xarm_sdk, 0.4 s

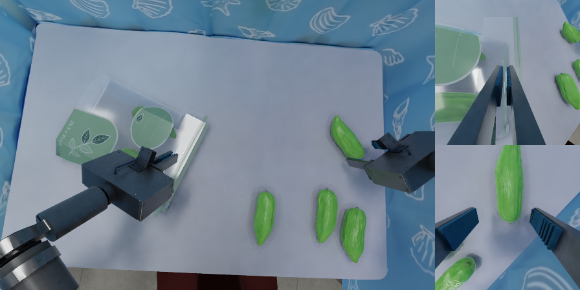R 429 -384 72, 18 11 -98, 50 -87 0, 73. L 439 98 104, 37 -51 -78, -47 -83 32, 5. Camera 402 12 637, 12 -4 -99, -5 -100 4
right.set_servo_cartesian([428.6, -383.6, 71.7, -179.8, -12.1, 30.0])
right.set_gripper_position(840)
left.set_servo_cartesian([439.4, 98.4, 103.5, 157.7, -33.0, -16.8])
left.set_gripper_position(62)

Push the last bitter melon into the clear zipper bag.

right.set_servo_cartesian([434.6, -384.3, 62.1, -179.8, -12.3, 30.3])
right.set_gripper_position(847)
left.set_servo_cartesian([439.5, 98.5, 103.6, 157.7, -32.9, -16.8])
left.set_gripper_position(0)
